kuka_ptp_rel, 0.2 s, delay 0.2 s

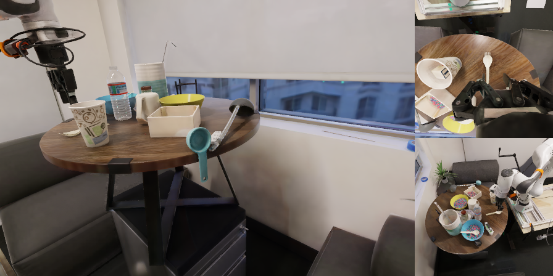R joints 16 -29 7 -142 1 115 25, 373 156 107, 6 -3 -100, 3 100 -3, 54. Camera 95 -598 223, 73 57 -37, 60 -80 -6

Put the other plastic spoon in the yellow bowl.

PTP_REL {A1 -0.02, A2 1.93, A3 0.23, A4 -2.75, A5 0.12, A6 4.74, A7 -0.04}
GRIP(54.0)
